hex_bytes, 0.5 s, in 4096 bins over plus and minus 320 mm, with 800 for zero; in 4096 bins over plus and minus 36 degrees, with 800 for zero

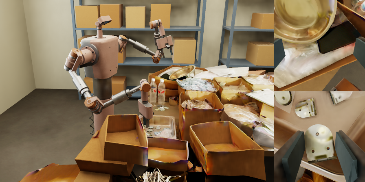R 62 763 1447, 6 100 3, 39 0 -92, 34. L 275 448 2166, 27 96 -8, -87 21 -44, 78. Camera 868, 0 34 94, 100 0 0

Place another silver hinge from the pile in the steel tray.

7F67F6908800800800FFF800800800800800800000
